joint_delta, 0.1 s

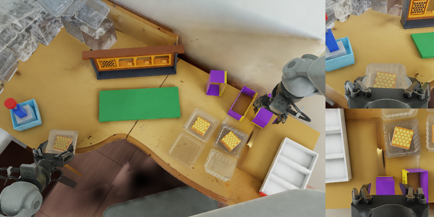R joints 65 40 -150 98 7 13 -30, 381 -424 89, 0 -1 -100, 75 66 0, 69. L joints 58 -26 11 -101 -58 14 -12, 478 286 50, 73 -24 -64, -31 -95 0, 88. Camera 115 8 1083, 36 -9 -93, -25 -97 0

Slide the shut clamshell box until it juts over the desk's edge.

L521533490468478485492495
